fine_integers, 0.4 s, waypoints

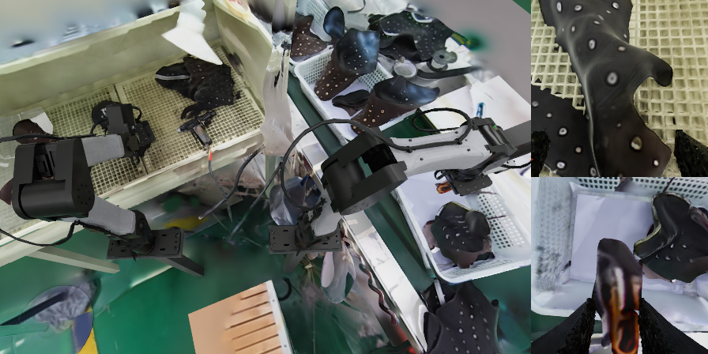R 94 -597 242, 11 -40 -91, -96 -27 0, 35. L 341 314 110, 57 38 -73, 46 -88 -10, 93. Camera -174 -110 880, 42 -1 -91, -4 -100 0
9436,-59683,24211,22663,-17196,4866,3490,34127,31444,11041,-26298,-5957,-10068,9277

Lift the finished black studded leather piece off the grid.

9439,-59687,24215,22660,-17190,4873,0,33062,30576,14290,-25866,-5759,-9808,9355
